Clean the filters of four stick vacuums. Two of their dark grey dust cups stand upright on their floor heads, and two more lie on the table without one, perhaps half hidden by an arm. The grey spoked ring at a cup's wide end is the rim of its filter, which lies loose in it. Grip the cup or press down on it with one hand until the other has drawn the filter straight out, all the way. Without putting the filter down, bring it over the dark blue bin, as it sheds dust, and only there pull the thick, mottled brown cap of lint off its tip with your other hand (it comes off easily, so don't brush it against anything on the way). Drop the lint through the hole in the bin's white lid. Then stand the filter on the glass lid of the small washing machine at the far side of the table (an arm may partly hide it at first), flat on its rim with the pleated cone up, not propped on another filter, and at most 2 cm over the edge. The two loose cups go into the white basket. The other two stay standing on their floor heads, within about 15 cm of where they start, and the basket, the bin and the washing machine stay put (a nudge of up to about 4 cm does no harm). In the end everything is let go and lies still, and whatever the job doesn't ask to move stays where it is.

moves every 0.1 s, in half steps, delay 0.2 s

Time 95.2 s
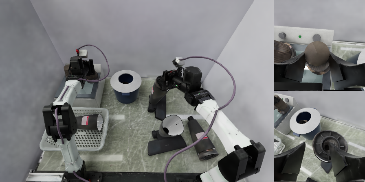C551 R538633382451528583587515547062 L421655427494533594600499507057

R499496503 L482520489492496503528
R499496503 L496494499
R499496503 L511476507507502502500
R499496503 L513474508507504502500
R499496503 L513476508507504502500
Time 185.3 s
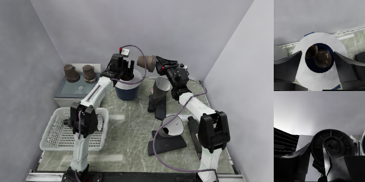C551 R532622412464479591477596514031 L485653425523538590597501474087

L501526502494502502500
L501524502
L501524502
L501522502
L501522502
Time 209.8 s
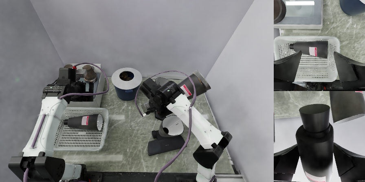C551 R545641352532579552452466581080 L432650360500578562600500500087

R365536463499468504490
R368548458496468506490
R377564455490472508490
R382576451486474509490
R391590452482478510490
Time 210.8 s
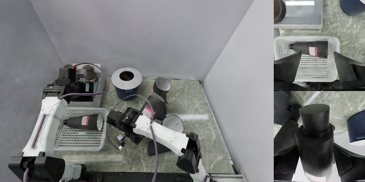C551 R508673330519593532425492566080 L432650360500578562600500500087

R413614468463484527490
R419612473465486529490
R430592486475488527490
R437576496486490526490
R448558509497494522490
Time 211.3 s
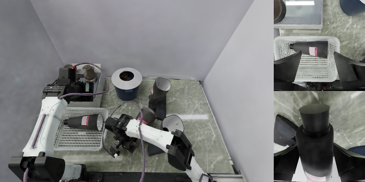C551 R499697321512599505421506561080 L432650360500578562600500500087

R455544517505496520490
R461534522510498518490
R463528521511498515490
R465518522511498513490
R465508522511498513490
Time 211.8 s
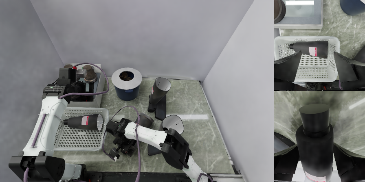C551 R497709319507600497420508559080 L432650360500578562600500500087

R465504522511498513490
R467504520511498513490
R468502519510498511490
R468504519510498511490
R468504519510498511514
R468502519510498511507
R468502519510498511507
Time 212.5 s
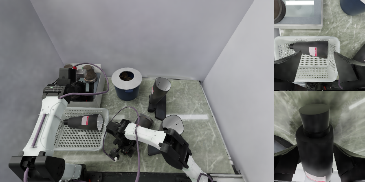C551 R497711319507600497420507559080 L432650360500578562600500500087

R474502515508498510500
R482502510504498507500
R491500505
hold
R503498497
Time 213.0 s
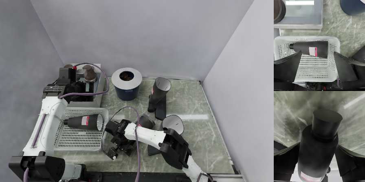C551 R492711322501600502419500559085 L432650360500578562600500500087

R505498496
R505500496
R503498497
R495488491
R487480486
R470452472
R454426458
R449412450498506501500
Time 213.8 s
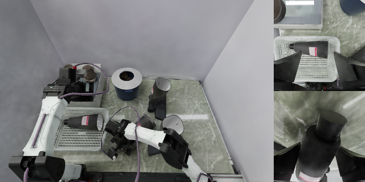C551 R492711322501600502419500558085 L432650360500578562600500500087

R460410444496510501500
R495420461487530504500
R525428481480546509500
R544432504472562516500
R551422521468572525500
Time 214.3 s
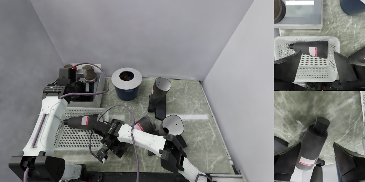C551 R481697316495600503420494560086 L432650360500578562600500500087

R552404535470578536500
R548388535470580544500
R545386527472578548500 L509506497498502501500
R540398524470578548500 L516512492496506501500
R536412526470576548500 L542530480492516503500
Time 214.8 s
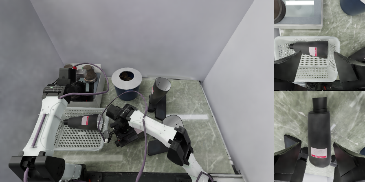C551 R493687325481598492456499590086 L432650360500578562600500500087

R534418531470574548500 L561546467487524504500
R535418535470574550500 L583570451479532507500
R534412537472572554500 L591578438477538508500
R536408537474572555500 L593576431480542509500
R534404539475570557500 L589576427480544509500
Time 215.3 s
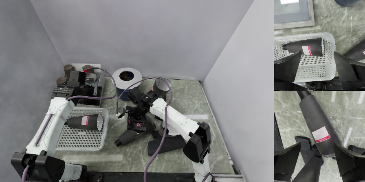C551 R504678333460591491496508600086 L443657357506583556599501487087

R535404541475568557500 L588574428482544510500
R534406543475566557500 L588574428484544510500
R538410544475564557500 L586578424484546510500
R542410543475564557500 L583580426484546510500
R544408544477562558500 L580582424484544510500
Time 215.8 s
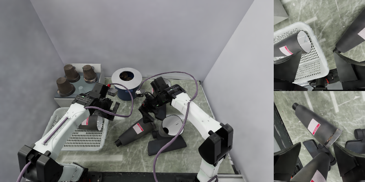C551 R517668343437578503537526589086 L463672344516590541591502459087

R548404547478560560500 L577586423484544510500
R550404548478558560478 L570594421482544510500
R553406550478556560478 L566598421481542513500
R556410547480552560483 L552584430484536510500
R557412544480550560500 L543572439485532507500
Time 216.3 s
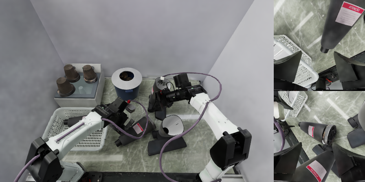C551 R531661354425562522560551561073 L480686330521594528575502434087

R548414536486540553500 L524552454489522504500
R540418531491532547500 L511540465491516503500
R521424518498520537500 L500528475492510503500
R509434508501510529500 L494524477492508503500
R499442498505504521500 L490520478491506505500
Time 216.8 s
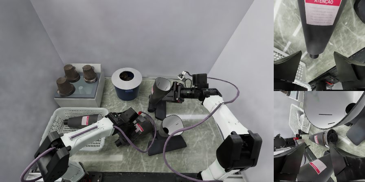C551 R544655363421547540560574531064 L489695322522595521564502423087

R495448491508500516500 L488520477491506505500
R494454489508498512500 L488520477491506505500
R496454489510496511500 L486520477491506505500
R496454489511496509500 L489518480491504505500
R496454489511496509500 L493510485492504503500
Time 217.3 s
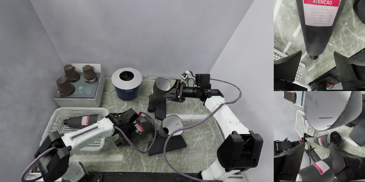C551 R545653365420543542556579525064 L489696322522595520564502423087

R497460491511498507500 L497504491
R498470494508498506500 L496502493
R499488498 L494502496
R501506502 L494502496
R501514502 L495502497
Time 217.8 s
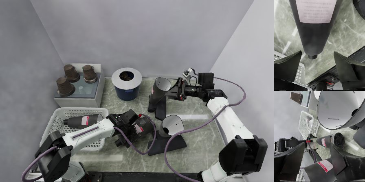C551 R544646363418537543552579531064 L488697320522596517562500421087

R501514502
R501512504
R499508504
R499508504
R501508504
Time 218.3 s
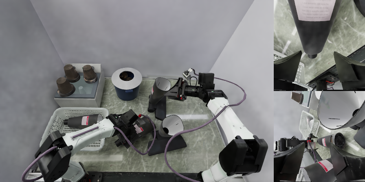C551 R544646363418537543552580531064 L488697320522596516562499421087

R501508504
R501506504
R501506504
R501506504
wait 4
L497504505502504499500
L494508508502510499500
L491520516502518499500
L491528522501524497500
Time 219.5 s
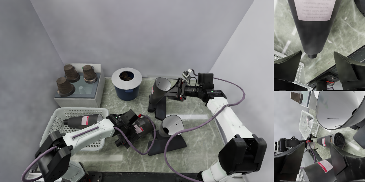C551 R544647364418538543552580530064 L487698319521596516561500421087

L494540525503520497500
L499546522503514497500
L505544515504508494500
L510536518504504494500
L511526520506502492500
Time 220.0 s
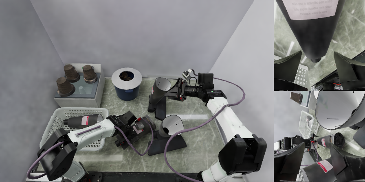C551 R544647364418538543552580529064 L484705320520597512553500415087

L513520519506500492500
L510518516506500492500
L508516516504500494500
L508512516504500494500
L507512515503500495500
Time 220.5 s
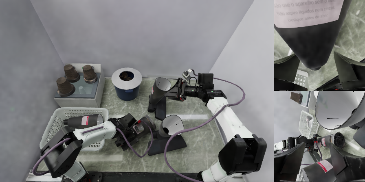C551 R544647364418538543552580529064 L485711320521597512551500414087

L506514513503498495500
L504510513
L504506511
L504500513
L504498511
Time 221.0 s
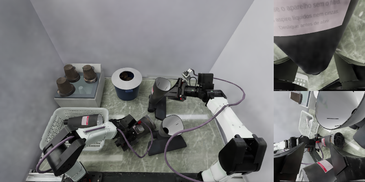C551 R544647364418538543552580529064 L485713320521597512551500414087

L504498511
L504498511
L503498509
L502500506
hold
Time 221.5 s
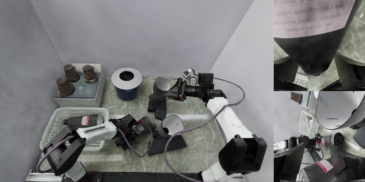C551 R544647364418538543552580530064 L485713321522597513552500414087

hold
hold
hold
hold
L507504502499504503500
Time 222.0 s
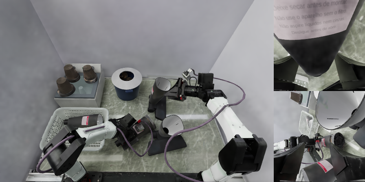C551 R544647364418538543552580530064 L486713322524596514552500414087

L514510504496504506500
L527508512497504505500
L541498522
L500500500500500500500
L500500500
L487500487
L489500487
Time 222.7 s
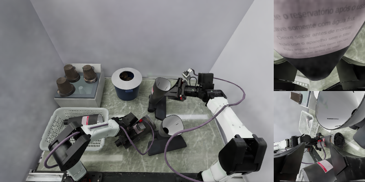C551 R544647364418538543552580530064 L487715324523596514551500414087

L490500489
L490500489
L495494491
L501488496497502503500
L511484502
L521482506
L527482512
L533486516
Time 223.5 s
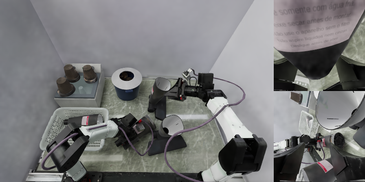C551 R544647364418538543552580530064 L486714323522597512551499414087

L532488514
L532488514
L533488516
L532488513
L531488511
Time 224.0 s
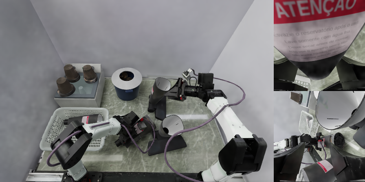C551 R544647364418538543552580530064 L489714325521597511551499414087

L531488511
L529488509
L526488508
L521490506
L521490506
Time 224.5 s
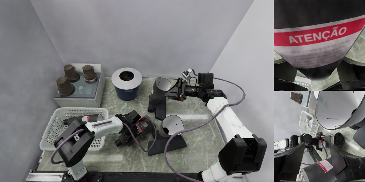C551 R544647364418538543552580530064 L491713326521597511550499414087

L521490506503500497460
L521490506503500497460
L519490506503500497460
L515490508503500497460
L513490506503500497460
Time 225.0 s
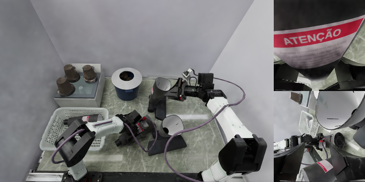C551 R544647364418538543552580530064 L492713326521597511551499414078

L508492506
L506494506
L504494505
L504494505
L504496505
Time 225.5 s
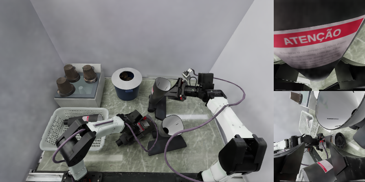C551 R544647364418538543552580530064 L493713326521597511551499414078

L501496504
L501496504
L501498504
L501498504
L501498504
L501498502
L503498501
L503498501
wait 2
L501498502502500499514
L500498500502500499510
L500498500500500500510
L497498497
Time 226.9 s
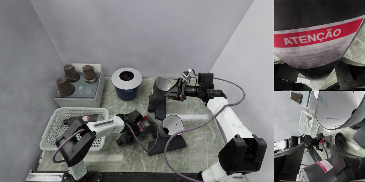C551 R544647364418538543552580530064 L494712327522597512551499414082

L494502496
L491504492
L491504492
L496504495
L504502499
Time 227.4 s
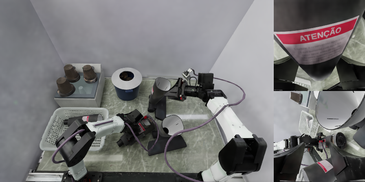C551 R544647364418538543552580530064 L495712328524596513551500414087

L507502502
L512504504
L512510504
L506516500496500506500
L499522498496500506500
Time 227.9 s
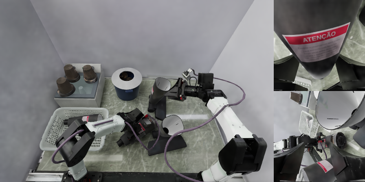C551 R544647364418538543552580530064 L496709329525596514550500414087

L494524494494500508500
L492524494494498508500
L492524494494498508500
L492524494494498506460
L492522494496498506460
L492514496497498505460
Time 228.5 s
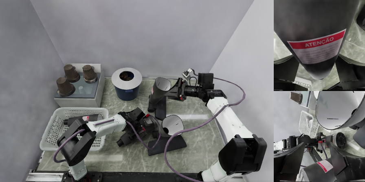C551 R544647364418538543552580530064 L498710329525596514550500413085

L494514496497500505460
L492514496497498505460
L492514496
L492514496
L492514496
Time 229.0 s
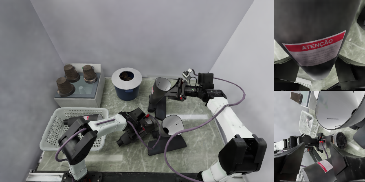C551 R544647364418538543552580530064 L498710329524596513550499413082

L492514496
L494512496
L492514496
L492514496
L492514496
L492514496
L492514496
L492514496
L492514496
L492514496
R495502497501500497500 L492504496
R492506494503500497500 L494496496
R489508493503500495500 L493474498
R489510493504502494500 L493454498499498503490
R489508493504502494500 L488430508504494492490
R489508491 L486408522509488482490
R489508491 L484382535517484469490
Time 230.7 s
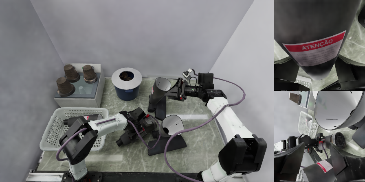C551 R545647364419539544554579529064 L496709328520597510550499413082

R490508491 L483356548525478456490
R490510491 L491354549527482449490
R490510491 L503368539524486447490
R491508492 L526400521516500446490
R496504495 L547422509509510444490
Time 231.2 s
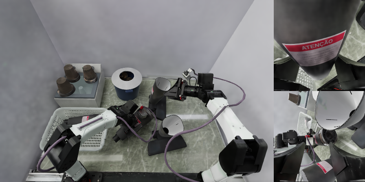C551 R544647364420539545555578530064 L492694334531593520558499418082

L567426505508520436490
L582418504509526427490
L584410505513530426490
L582404506515530427490
L570406506517526437490
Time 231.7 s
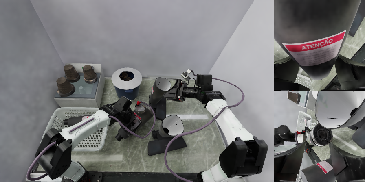C551 R543648363420539545555578530064 L497688334552584516554483417082

L557412506518522447490
L541420507519516458490
L528428507518512466490
L520434508518510471490
L516434509519508475490
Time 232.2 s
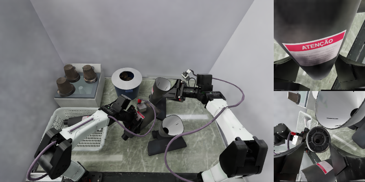C551 R543648363420539545555578531064 L505684333569571510542472413082

L516434509519508475490
L516436509519508475490
L514440510518506477490
L513452508515506482490
L510472505509504490490
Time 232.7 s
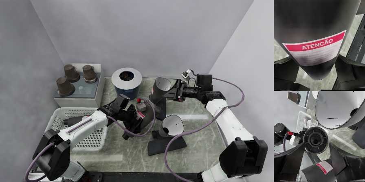C551 R543648363420539545555578531064 L506681334573567511539472412082

L505494503
L503506501
L500508500
L500508500
L500506500
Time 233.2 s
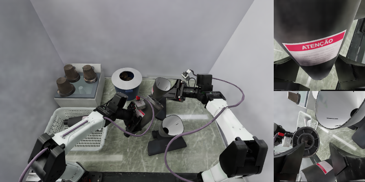C551 R543648363420539545555577531064 L507676335578561513535474410082

L501506502
L501506502
L501506502
L500506500
L500506500
L498506501
L500504500
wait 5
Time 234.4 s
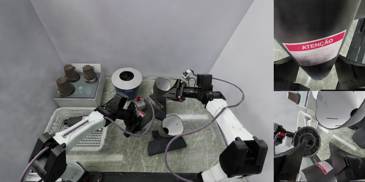C551 R543648363420539545555577531064 L507676335578561513535474410082

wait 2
R492504503498498501500
R485506507497496499500
R476512510496494499500
R465518514495494497500
R456524515495492497500
R455522517495494497500
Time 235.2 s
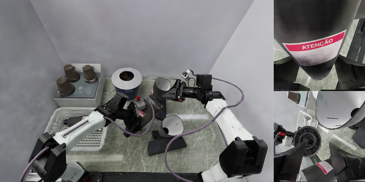C551 R542649363419540544555578531064 L507676335577562513536474410082

R462518513
R468514511
R476510510
R479516507
R482516502
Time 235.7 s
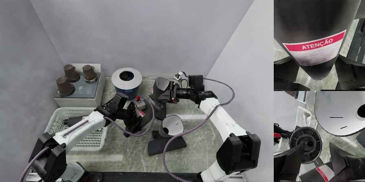C551 R535653362418542539555578531064 L507676335577562513536474410082

R482512502
R481506500
R484498503
R485494501
R485490501506502500500
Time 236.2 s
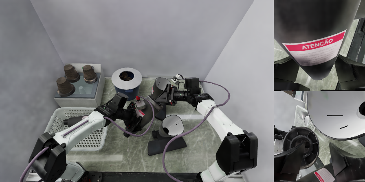C551 R533658361418543538555578529064 L507676335577562513536474410082

R488488502506502500500
R489486504504502501500
R491488503
R492488503
R492488503
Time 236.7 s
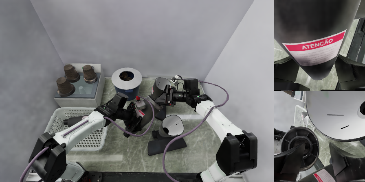C551 R532659361419544538555578530064 L507676335577562513536474410082

R492488503
R492488503
R494490502
R497494503
R501496502
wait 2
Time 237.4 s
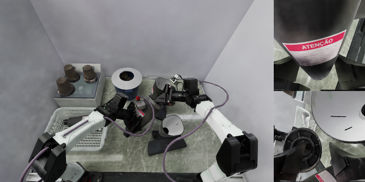C551 R531657361419543539555578530064 L507676335577562513536474410082

R500500500
R497504499
R497504499
R497504499
R499504496
R499504496
R499506496500500500460
R499506496500500500460
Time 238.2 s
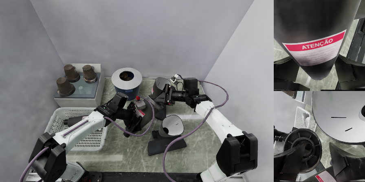C551 R531657361419542540555578531064 L507676335577562513536474410082

R499506496500500500460
R499504498500500500473
R499504498498500501476
R499504498498500501476
R499504498498500501476
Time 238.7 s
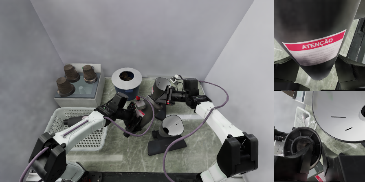C551 R531657361419542540555577531024 L507676335577562513536474410082

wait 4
R505494503
R511488507
R528470520
R543450534
R558430548
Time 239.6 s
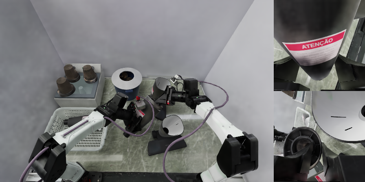C551 R531657361419542540555578531024 L507676335577562513536474410082

R570426559 L497504497
R570436552 L496506495
R565444543494494500490 L496506493
R558452533492492501490 L496506493
R553456526490492501490 L496506493
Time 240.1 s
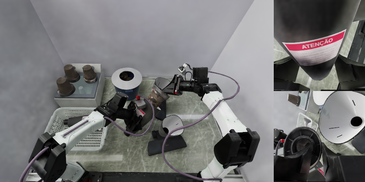C551 R541644371420541544557576532024 L508675336578561514535476410082

R549462519491492503490 L496506493
R545468514491492503490 L496506493
R524462502493494504490 L496504495
R505452496497496503490
R468442498506502500490
